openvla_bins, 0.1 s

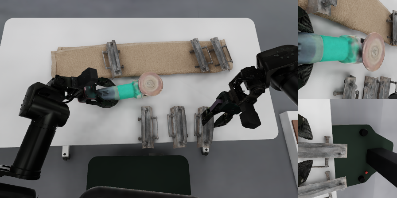R 235 101 835, -34 63 70, -94 -19 -29, 44. L -136 -20 880, 67 8 74, 22 93 -29, 59. Camera 858, 4 -31 -95

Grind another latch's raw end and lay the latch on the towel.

128 129 130 128 129 127 121 128 128 128 128 128 128 48
